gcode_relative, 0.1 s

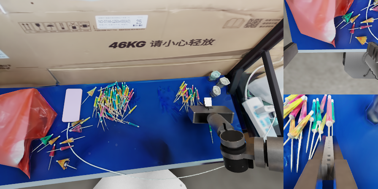R 516 -279 57, 62 -11 -77, -9 -99 8, 0. L 386 447 280, 2 0 -100, 3 -100 0, 78. Camera 281 56 772, 38 -10 -92, -8 -99 8

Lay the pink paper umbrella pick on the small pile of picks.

T1 G91 G1 X0.3 Y-0.4 Z-0.1 A0.0 B-0.2 C-0.2 S0.0
